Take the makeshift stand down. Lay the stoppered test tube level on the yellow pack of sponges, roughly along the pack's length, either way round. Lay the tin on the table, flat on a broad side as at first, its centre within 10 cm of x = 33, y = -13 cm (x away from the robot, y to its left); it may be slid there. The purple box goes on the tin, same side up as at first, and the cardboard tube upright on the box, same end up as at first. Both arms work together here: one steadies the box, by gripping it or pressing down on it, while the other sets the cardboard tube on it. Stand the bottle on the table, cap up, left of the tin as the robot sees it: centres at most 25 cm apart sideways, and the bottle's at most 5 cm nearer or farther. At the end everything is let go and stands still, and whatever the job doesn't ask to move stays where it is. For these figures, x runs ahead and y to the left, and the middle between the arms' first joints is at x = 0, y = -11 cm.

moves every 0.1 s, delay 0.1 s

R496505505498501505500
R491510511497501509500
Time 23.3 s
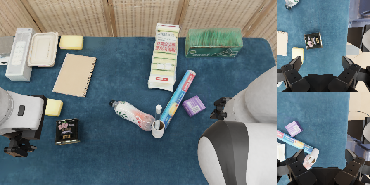C568 R555644280498600498498498400085e555559164 L431644281500600498499498400085e430559164

R484518520494502517492
R478525528493503522492
R476529534492503526490
R475532538491503527500
R475532539490503527491
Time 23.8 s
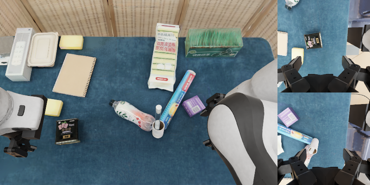C568 R549650285476597491495489401075e558554176 L431644281500600498499498400085e430559164

R476532541491503526495
R476532541491503525483
R477530538491503524487
R483523529493501518490
R485519525494500516500
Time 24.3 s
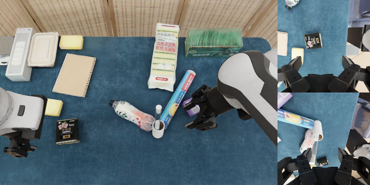C568 R540661297446582483495477403055e560551203 L431644281500600498499498400085e430559164

R486514522495500515500
R486511519495501515500
R488510517496501513500
R491508514497500510500
R493507512498500509500
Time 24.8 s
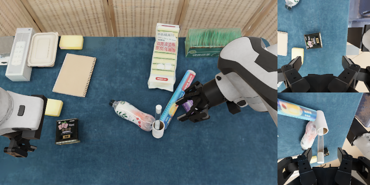C568 R536667303433571479497470405055e559553219 L431644281500600498499498400085e430559164

R493505510498500508500
R494505509499500508500
R494505509499500508500
R495505508499500508500
R496504508499500507500
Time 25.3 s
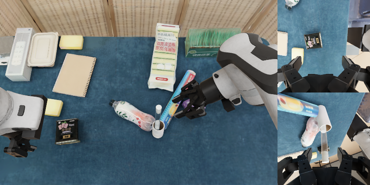C568 R533669306428565478499467406055e558555227 L431644281500600498499498400085e430559164

R498503506499500506500
R499501504500500504500
R500499503500500503500
R500498502500500503500
R500497502500500503500
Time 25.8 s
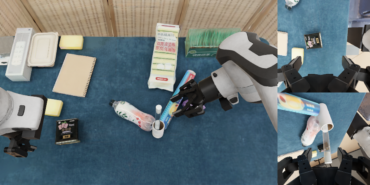C568 R533671308426563477500466406055e558557230 L431644281500600498499498400085e430559164

R500498501
hold
hold
hold
hold
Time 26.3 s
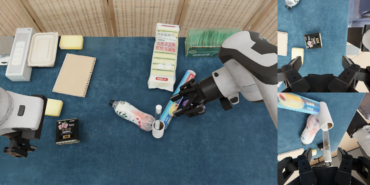C568 R533670308424561477501466406055e558557231 L431644281500600498499498400085e430559164

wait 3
R494505497501500500500
R490510494502501501500
R481518489504501501500
R473526485505501501500
R468528485505501499500
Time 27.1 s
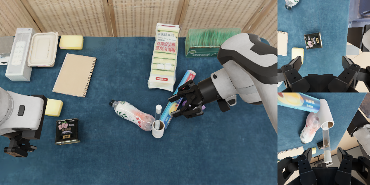C568 R530672307422559478502467405055e558557232 L431644281500600498499498400085e430559164

R467526485504501499500
R470520489503500498500
R475514492503501497500
R483510496503501497500
R489507497502501497500
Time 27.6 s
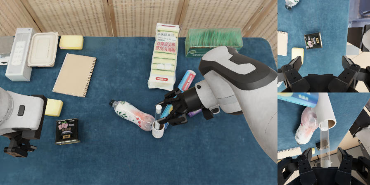C568 R519678303421558480503470405055e555557232 L431644281500600498499498400085e430559164

R494505497502501497500
R496505498502501497500
R497505498502501497500
R497505497502501497500
R497505497502501497460
R497505497502501497460
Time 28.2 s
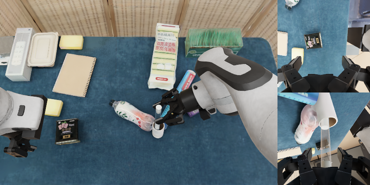C568 R517679304421558480502471404053e555557232 L431644281500600498499498400085e430559164

R497503497501501497460
R498500497501500498460
R500497498501500499466
R501496499501501500476
R501497500500501500481
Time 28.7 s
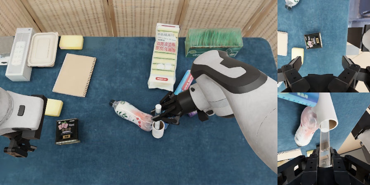C568 R516680303423560481501472404019e554557231 L431644281500600498499498400085e430559164

R501498500500501500481
R501499500499500500481
hold
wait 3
R500487503
R500474506
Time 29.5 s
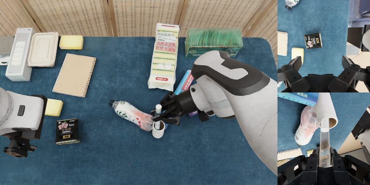C568 R516680303423561482501472404019e554556229 L431644281500600498499498400085e430559164

R499457509
R499445510
R500439509
R501439507
R502444506
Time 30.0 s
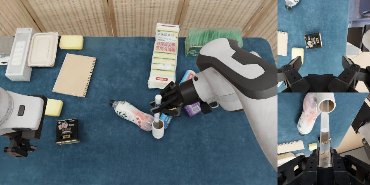C568 R515665307422560484499473404019e556554223 L431644281500600498499498400085e430559164

R503449504
R504467501
R504482499498498499490
R505495496498497499490
R505501495498497499490
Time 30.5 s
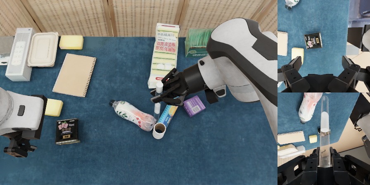C568 R514650310421560485499474404019e557552216 L431644281500600498499498400085e430559164

R505501495498497499490
R505502495498497499490
R504501497498498499490
R502501500
R501500501
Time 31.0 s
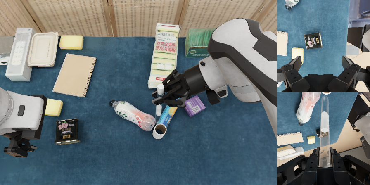C568 R515650308422560482500472404019e557552216 L431644281500600498499498400085e430559164

R500500502
R500501502
R500501502
hold
hold
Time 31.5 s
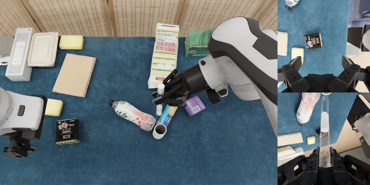C568 R515650309422560482501472404019e557552216 L431644281500600498499498400085e430559164

hold
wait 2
R501498505504496497490
R502497511507493494490
R503495518512488490490
R502495524516484488490
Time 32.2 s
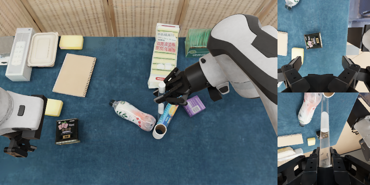C568 R517649310425563481503474403019e557552217 L431644281500600498499498400085e430559164

R501497528518482487490
R501499531519482486490
R502502533520481485490
R503504533520481485490
R502507533520481486490
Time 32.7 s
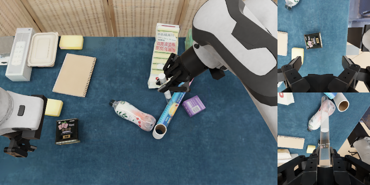C568 R519646318442579480520490403019e555553219 L431644281500600498499498400085e430559164

R502509533520481486490
R502512533520481486490
R502513533520481486490
R502515533519480486490
R502517533519480486490
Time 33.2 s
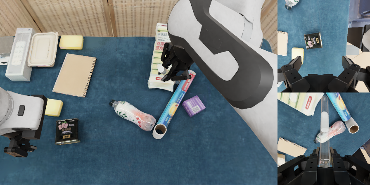C568 R522649329462592488541505409019e553554222 L431644281500600498499498400085e430559164

R501519533519480486490
R501521533520480486490
R501524532520480486490
R501526531519480486490
R501529529519480486490
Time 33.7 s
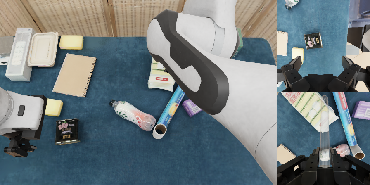C568 R525655340481598502562513423019e550555226 L431644281500600498499498400085e430559164

R501531528519479486490
R500533527519479487490
R500534526519479487490
R500535526519479487490
R500536525519479486490
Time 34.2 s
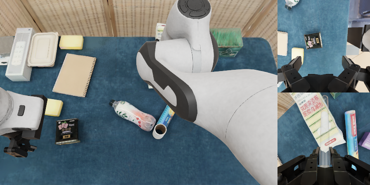C568 R527666351497598520581514442019e547558232 L431644281500600498499498400085e430559165

R500537525518480486490 L497511504500504500495
R500538525518480487490 L495522508500507500495
R499535523516483489490 L491536513500512500500
R498531520515485491490 L488547515500514500500
R497527518513487492490 L487553516499516500500
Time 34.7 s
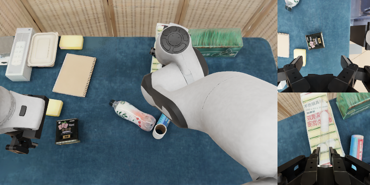C568 R530680361508591540594507466019e543563241 L430648284500600499493499400080e430558167

R495518513510490495490 L490543512499513500500
R493516511509491496490 L491543513499514500500
R493515512509492497490 L491543514499515501500
R493516514510491496490 L490547516499516501500
R493514512508493497490 L492540512499513501500
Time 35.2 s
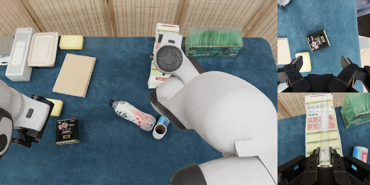C568 R531688365511585551597501477019e537569247 L426663289500600500477500403080e428553180

R492513509506495499490 L492542512499513500500
R491511507504496500490 L491544514499515500500
R492509505504497501490 L490548515500516500500
R493505504504498502490 L491541512499513501500
R493506503503498502490 L491543512499513501500
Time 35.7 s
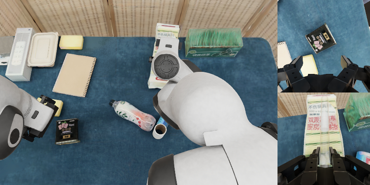C568 R531693368512583555598498481019e531573251 L423677295500600500462501408080e427551194

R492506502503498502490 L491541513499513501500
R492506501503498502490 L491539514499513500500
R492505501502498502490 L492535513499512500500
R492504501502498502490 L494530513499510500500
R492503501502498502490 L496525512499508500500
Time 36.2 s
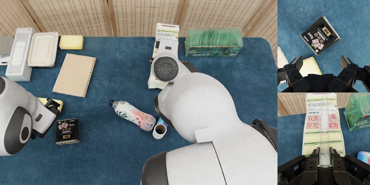C568 R532695368513583555598497482019e529575252 L419689298500600500449500414080e427551209

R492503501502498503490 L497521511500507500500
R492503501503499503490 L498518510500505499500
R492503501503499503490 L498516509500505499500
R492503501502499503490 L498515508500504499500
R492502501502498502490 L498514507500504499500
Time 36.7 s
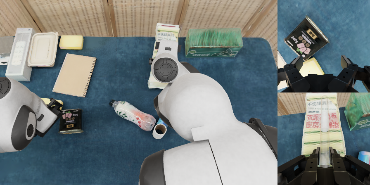C568 R532697368513582555598497482019e529576253 L418695300499600500443500418080e427552217

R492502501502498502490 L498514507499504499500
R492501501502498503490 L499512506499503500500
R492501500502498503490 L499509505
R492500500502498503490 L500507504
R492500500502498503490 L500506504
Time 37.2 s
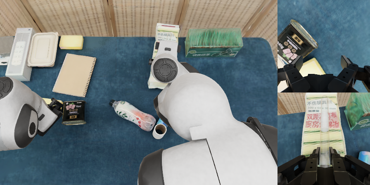C568 R532697368513583555598497482019e528577253 L418698301500600500441500420080e427553221

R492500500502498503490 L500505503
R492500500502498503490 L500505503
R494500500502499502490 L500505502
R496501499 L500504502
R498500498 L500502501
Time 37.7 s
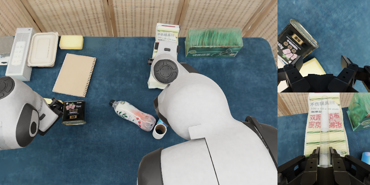C568 R530697369510582557599500483019e528577253 L418699302499600500440499420080e428554222

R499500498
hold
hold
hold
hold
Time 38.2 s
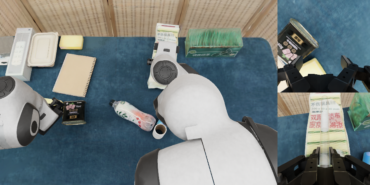C568 R529697368510581557599500483019e527577253 L417699302499600500440499420080e428554223

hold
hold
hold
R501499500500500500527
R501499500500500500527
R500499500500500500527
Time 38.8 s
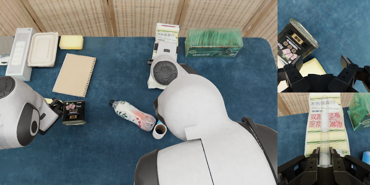C568 R529697368510581557599500483023e527577253 L417699302499600500440499420080e428554223

R500500500500500500519
R500500499499500500510
hold
hold
hold
